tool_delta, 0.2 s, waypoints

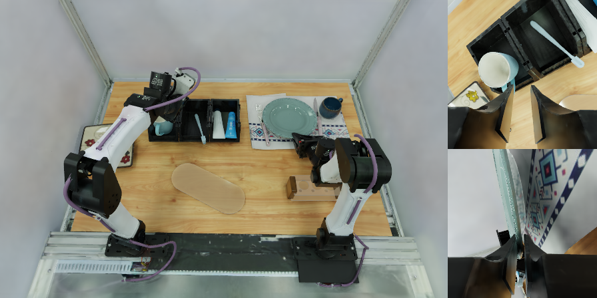R 276 897 582, -10 36 93, 4 93 -36, 7. L -183 750 592, 19 73 66, 82 25 -51, 25. Camera 947, -1 86 51, 100 1 0

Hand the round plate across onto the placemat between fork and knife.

R506514505492502501493 L487483525502483473499
